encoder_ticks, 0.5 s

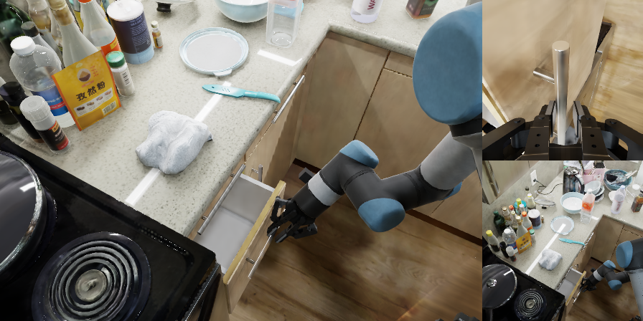R joints -196 -32 117 -167 -48 35, 531 156 -196, 8 67 -74, -79 -41 -45, 20. Camera 277 438 651, 47 -32 -82, -57 -82 0
-185,1688,3380,150,1498,2448,20

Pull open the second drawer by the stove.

-347,1648,3590,118,1436,2260,20
